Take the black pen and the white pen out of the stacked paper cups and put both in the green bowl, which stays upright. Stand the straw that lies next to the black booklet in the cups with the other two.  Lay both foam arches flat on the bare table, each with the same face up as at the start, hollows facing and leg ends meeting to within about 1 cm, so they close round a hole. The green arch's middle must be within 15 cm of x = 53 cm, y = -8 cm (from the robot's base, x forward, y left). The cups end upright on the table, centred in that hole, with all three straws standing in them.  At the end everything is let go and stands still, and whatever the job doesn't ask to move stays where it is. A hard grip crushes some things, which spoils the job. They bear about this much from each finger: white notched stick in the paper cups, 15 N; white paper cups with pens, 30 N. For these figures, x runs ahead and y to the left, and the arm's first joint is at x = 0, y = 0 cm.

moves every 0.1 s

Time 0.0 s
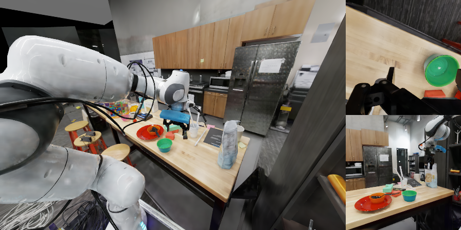C526 R499597386489599506406487531088e432515288

R502501507500502499462
R505501513501505498462
R512503534501512494464
R518504552502518492474
R524506571503524489483
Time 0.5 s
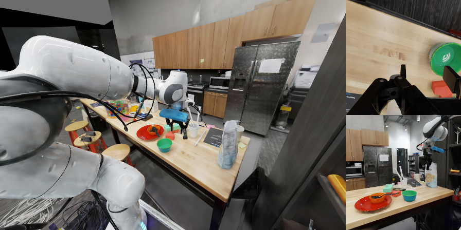C526 R501597394495599510410492542054e433513293

R529508584503528488492
R533510590504531488500
R537511592504532487500
R541512592505532487500
R541511592507532487500
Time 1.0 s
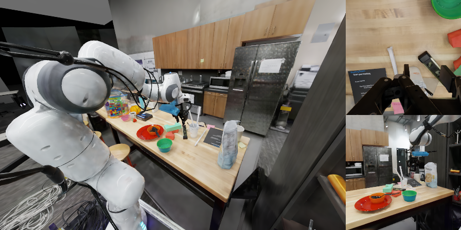C526 R510600426517598515431501573050e441510315

R539510587508530488500
R536509581508527489500
R530506563507521492500
R524504547505515494500
R517501528504510497500
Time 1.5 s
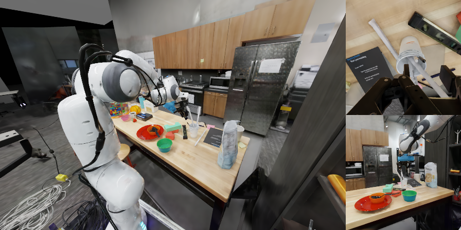C526 R519604450532594515454501589050e450512334

R512499516502506498500
R508497508502503498500
R506497504
R504498502
R504499501
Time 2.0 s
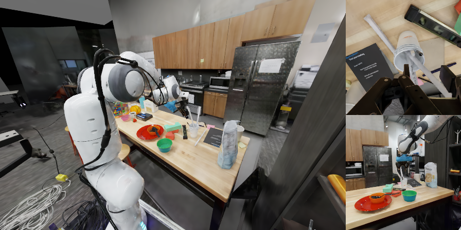C526 R521603452533593516457500591050e452513337

R503500501
R502500501
hold
hold
hold
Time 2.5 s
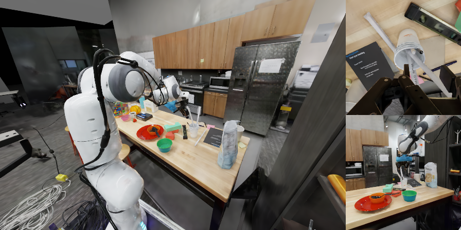C526 R522603453534593516458500591050e452513337

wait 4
R502506501
R504511501
R508524502
R512535503
R513542503499501501500
R514545503
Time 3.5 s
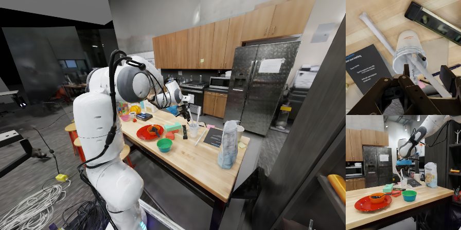C526 R525613454534593516458500591050e456515342

R513538502
R511529502
R509518502
R507510502
R505504501
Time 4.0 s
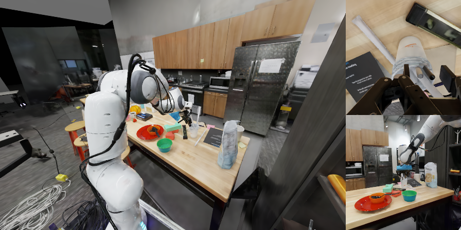C526 R528623455533593515458500591050e460517347

R504500500
R503499500
R503498499
R503499499
R503499499
R502499499
hold
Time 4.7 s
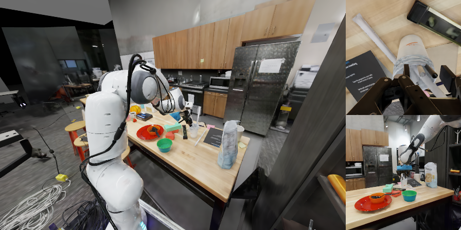C526 R529623455533593515459500591050e460518347

hold
R498500501
hold
hold
hold
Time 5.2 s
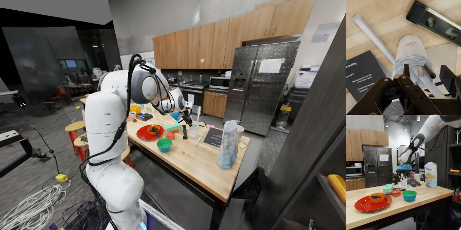C526 R528623455534593515458500591050e460518347

hold
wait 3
R500500500500500500460
R500500500500500500460
R500500500500500500460
R500500500500500500461
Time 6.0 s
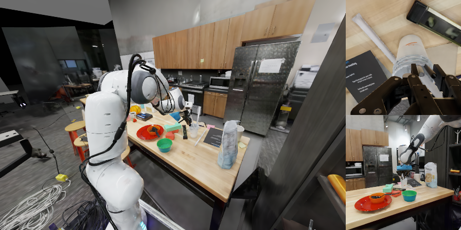C526 R529623455534593515458500591025e460518347

R500500500500500500470
R500500500500500500479
R500500500500500500488
R500500500500500500490
R497494499500500500490
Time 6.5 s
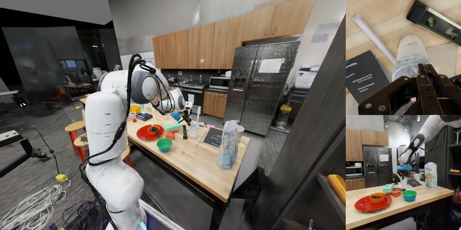C526 R529623455534593515458500591009e460517347

R494488498500500500490
R487473494
R480459490
R473446485
R468439480
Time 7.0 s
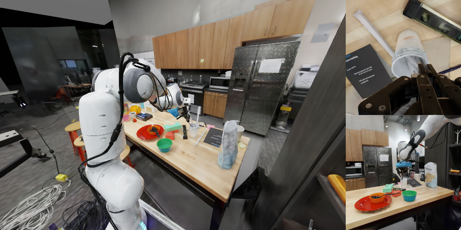C526 R526613456535592517459499591009e456515343

R463438477
R462441474
R450463465499499499491
R439485455500499496491
R428510446501499493491
